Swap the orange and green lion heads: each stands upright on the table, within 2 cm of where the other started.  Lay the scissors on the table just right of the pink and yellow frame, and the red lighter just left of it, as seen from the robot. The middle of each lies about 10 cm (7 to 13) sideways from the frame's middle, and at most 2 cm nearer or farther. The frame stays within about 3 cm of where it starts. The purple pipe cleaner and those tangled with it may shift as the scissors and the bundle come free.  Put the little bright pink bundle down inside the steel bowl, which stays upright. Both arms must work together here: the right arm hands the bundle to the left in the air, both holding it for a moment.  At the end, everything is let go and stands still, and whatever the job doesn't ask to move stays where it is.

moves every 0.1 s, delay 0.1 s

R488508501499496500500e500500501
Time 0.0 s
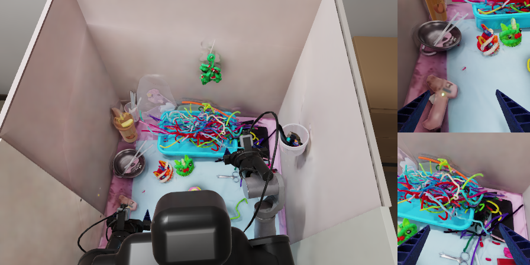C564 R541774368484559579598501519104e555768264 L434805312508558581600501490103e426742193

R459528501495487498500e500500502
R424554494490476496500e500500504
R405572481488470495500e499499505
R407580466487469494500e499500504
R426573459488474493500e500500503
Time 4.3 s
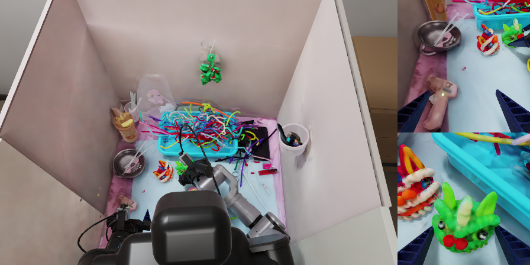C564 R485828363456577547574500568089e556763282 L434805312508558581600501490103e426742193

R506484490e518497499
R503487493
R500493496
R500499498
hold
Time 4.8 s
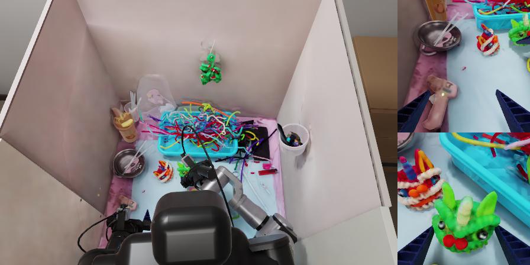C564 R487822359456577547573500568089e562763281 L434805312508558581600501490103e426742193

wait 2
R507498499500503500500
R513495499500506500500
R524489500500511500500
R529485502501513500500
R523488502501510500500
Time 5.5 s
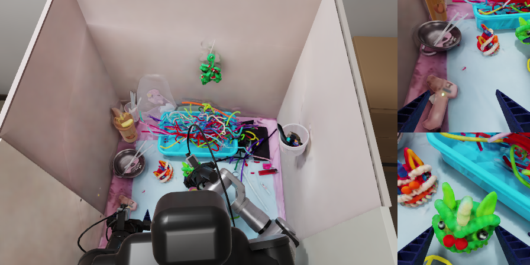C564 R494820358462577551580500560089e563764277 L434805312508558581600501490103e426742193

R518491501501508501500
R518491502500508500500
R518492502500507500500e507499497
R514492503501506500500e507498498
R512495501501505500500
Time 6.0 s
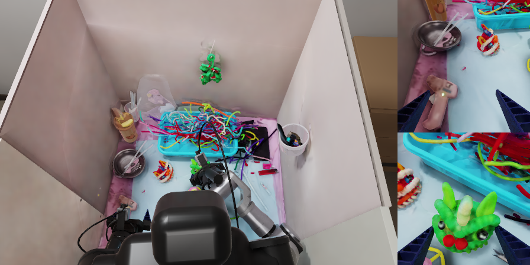C564 R503816359469577556588501548089e566764273 L434805312508558581600501490103e426742193

R507496501500503500500
R508496501500503500500
R508495503501503500500
R508496502501503500500
R508496502500504500500
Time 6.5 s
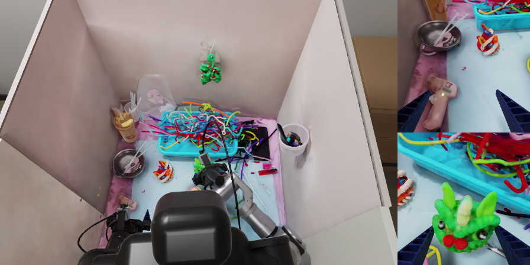C564 R506815358472577558590500544089e567764272 L434805312508558581600501490103e426742193

R508496502500504500500
R505497503
R503498502
R502498502
R502498502
R502499502
R502499502
R501499502
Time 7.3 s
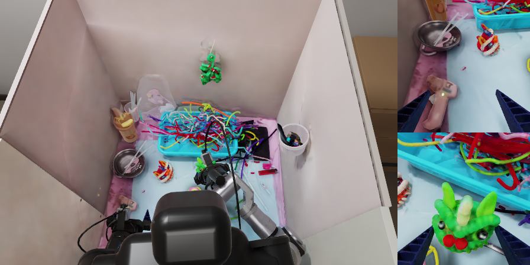C564 R508814358474577558591500540089e567764272 L434805312508558581600501490103e426742193

hold
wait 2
L503502502499500498500e499503503
L510508507497499493500e496511510
L519515514494497488500e492522520
L529519519490497484500e489530531
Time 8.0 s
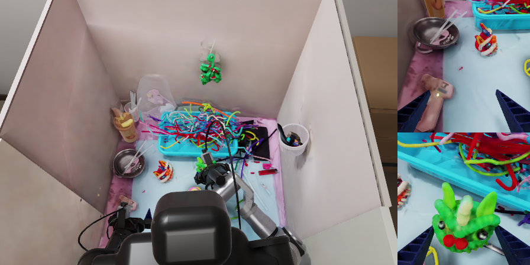C564 R508814359474577559592500540089e567764272 L437807314510560580599493492103e425745197

L537520522487498482500e487534542
L541518525485497481500e487535550
L542515524483497483500e488532557
L539510523483497486500e490527561
L533505520483497490500e492521561
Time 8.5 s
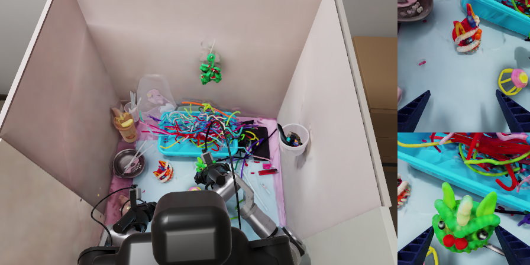C564 R508814359474577559592500540089e567764272 L456817325527573563592460507103e419761219

L526501517484497494500e495515558
L519498514487498497500e497509550
L513497510490498499500e498504539
L507498506494499500500e499502524
L503499503e500500509
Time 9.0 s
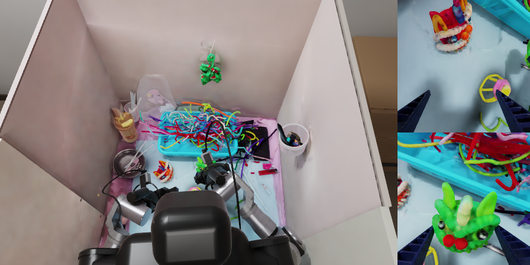C564 R508814359474577559592500540089e567764272 L466817332531583545587455522103e416767243

hold
hold
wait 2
L502501501499499500500e501501503
L507505503496498501500e503501514
L513509507492496502500e505501529
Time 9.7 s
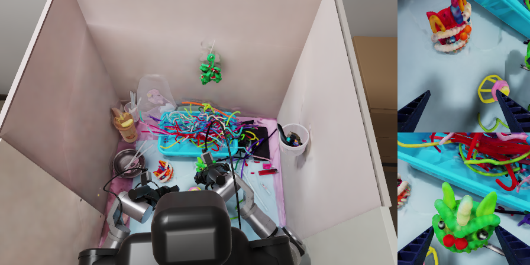C564 R508814359474577559592500540089e567764272 L467817332531585543586456525103e416767248

L516511511489494503500e508499543
L515511515488492506500e511495552
L511509518488490509500e514490558
L504503523490489513500e516483561
L495496526492486516500e519478560
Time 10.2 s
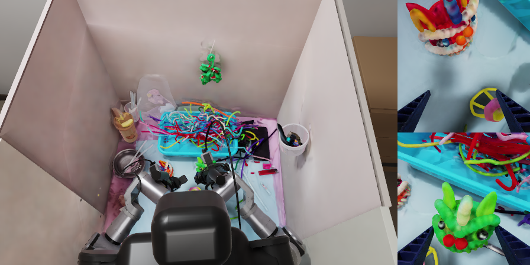C564 R508814359474577559592500540089e567764272 L473823339516595528584472547103e421764271

L488488529496484518500e520474554
L483482529500484518500e519472547
L482479527502486516500e517473537
L484481522503488513500e514478527
L491487514502493508500e509486516
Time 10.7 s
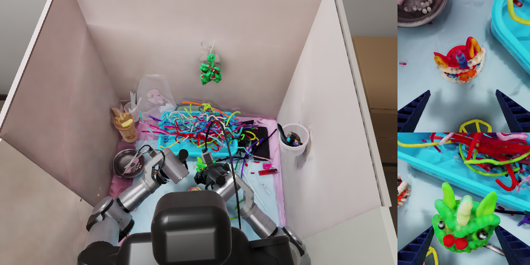C564 R508814359474577559592500540089e567764272 L465815353481595523571497570103e429752294

L497495505501498503500e504494506
hold
hold
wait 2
L499508500
L498516500
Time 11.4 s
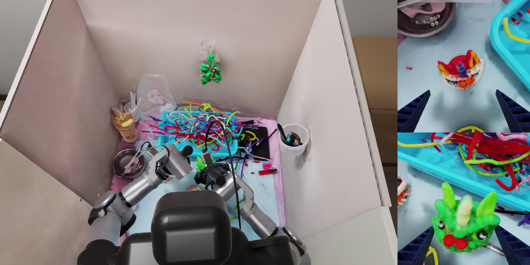C564 R508814359474577559592500540089e567764272 L464813355476594524568499573103e430749298

L496526500
L497532500e499499501
L497521499e497495505
L494512503
L497512505
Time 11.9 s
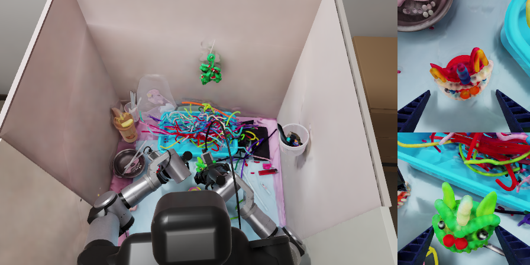C564 R508814359474577559592500540089e567764272 L462825355476594523568500573103e430749298

L496514504
L496513504
L496507503500500501495e500496504
L498502501500500501495e499496504
L500499502500500500491
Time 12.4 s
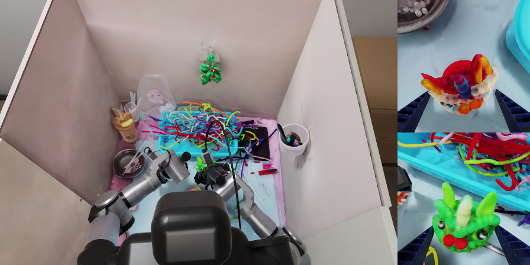C564 R508814359474577559592500540089e567764272 L461830356475594523568500573101e430749298

L500499501500500500491
L500499502501500500491
L500499502501500500491
L500499501500500500491
L500500500500500500491
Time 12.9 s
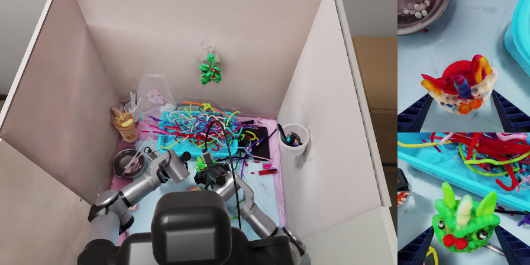C564 R508814359474577559592500540089e567764272 L461830357475594523568500573090e430749298

L500500500500500500491
L500500500500500500491
L500500500500500500495
L500500500500500500495
L500493497500500500495
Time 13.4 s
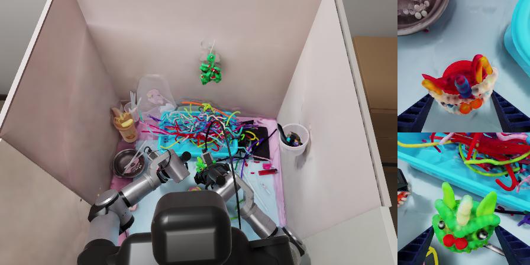C564 R508814359474577559592500540089e567764272 L461829357475594523568500573088e430748299

L500486495500500500506
L501485494
L501486493
L501492495
L501498498e497496503
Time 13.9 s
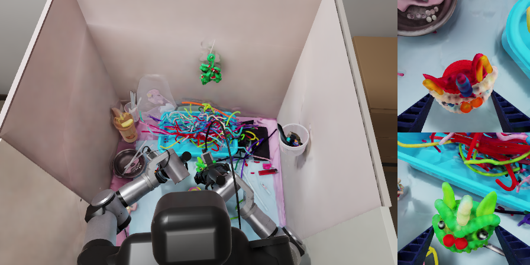C564 R508814359474577559592500540089e567764272 L461823355475594524568500573088e427748299

Le497496503
hold
hold
hold
L499501497500501499500e497503497
L495502490499502498500e492511488
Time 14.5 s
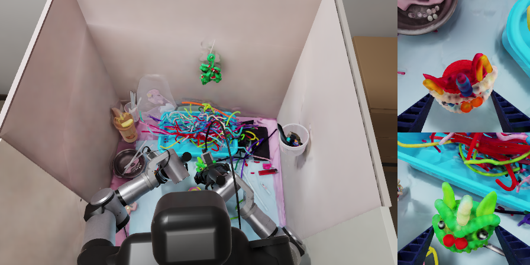C564 R508814359474577559592500540089e567764272 L461823354475594523568500573088e426748298

L488503482498503497500e485521475
L477502476498503496500e480526464
L463499474e476527455
L451496474500497500500e477524452
L446493475501495502500e480519453
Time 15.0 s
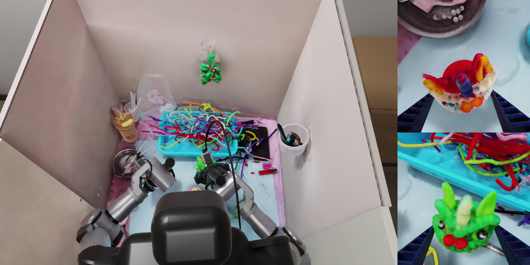C564 R508814359474577559592500540089e567764272 L449823345480595523572498570088e418757284

L450493477501496503500e484513459
L466495483501497502500e490507473
L487498492e496503488
L497500498
hold
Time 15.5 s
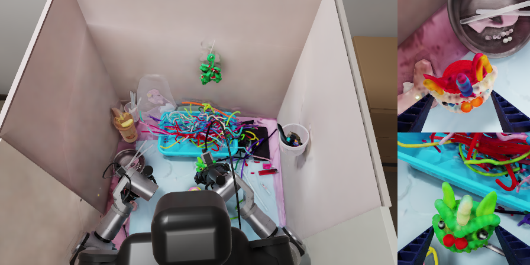C564 R508814359474577559592500540089e567764272 L432820337476594524568500573088e413763269

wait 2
R494501499500497500500
R488503499500494500500
R475506498500489500500
R466508497500486499500
R462509497500485500500
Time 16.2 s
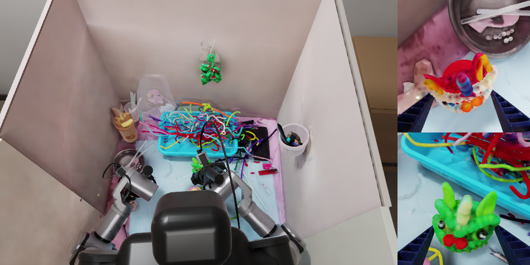C564 R501815359468576556587500550089e566764274 L432820337476594523568500573087e413763269

R462509497499484500500
R474507497499488499500
R474506498500489500500
R468509496500486500500
R473507497500489500500
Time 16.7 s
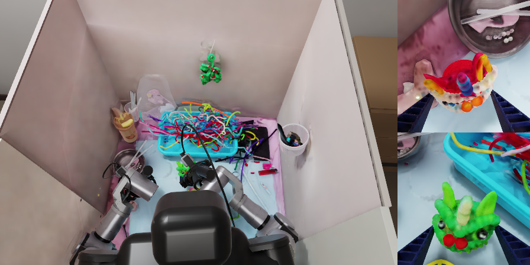C564 R485818358455576547572500569089e562762282 L432820337476594523568500573087e413763269

R474507497500489499500
R468509496499486499500e489490523
R473507497499488500500e492490521
R478507499500490499500
R478508498500490499500
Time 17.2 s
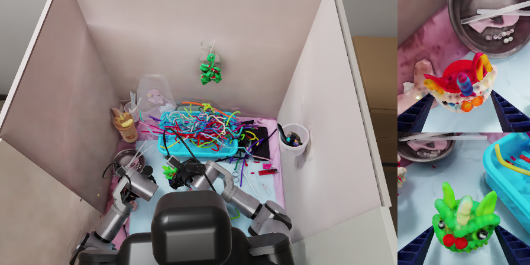C564 R471821357447576536557500582089e556759291 L432820337475594523568500573087e413763269

R477506498500490500500
R486506499500494499500
R491508500500496499500
R493509501500497500500e496492512
R496510502499498500500e498491512
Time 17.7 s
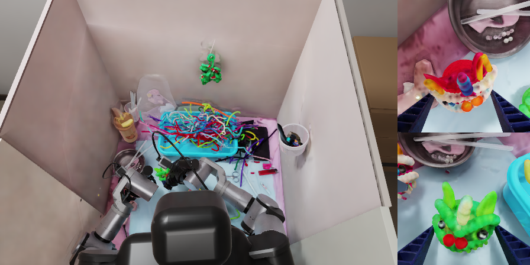C564 R462823357442576530547500589089e551756296 L432820337475594523568500573087e413763269

R498509502
R498507501500498499500
R498507499
R500507499
R500508498
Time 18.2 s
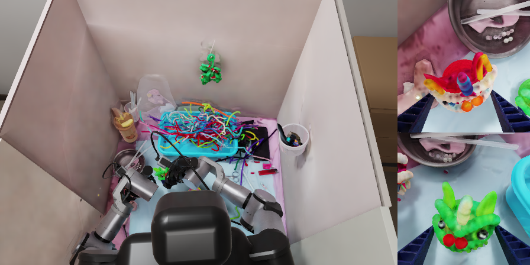C564 R461827359442576529545500589089e549754299 L432820337475594523568500573087e413763269

R499507498e500495506
R500505498e501495506
R502503499
R501502498
R500502498
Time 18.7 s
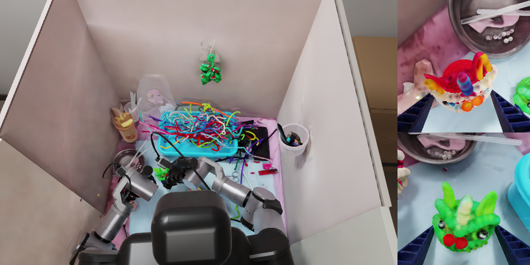C564 R461828359442576529544500590089e549753300 L432820337475594523568500573087e413763269

R500502498
hold
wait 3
R500500500500500500515
R500500500500500500515
R500500500500500500510
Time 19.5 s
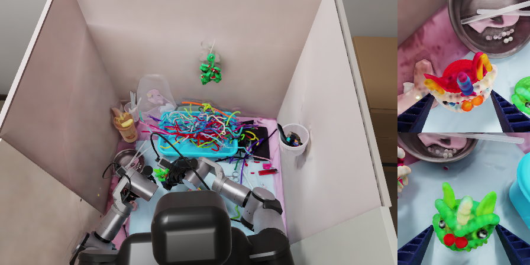C564 R461829359442576528544500590097e549753300 L432820337475594523568500573087e413763269

hold
hold
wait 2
R502491499
R504483498
R505470498
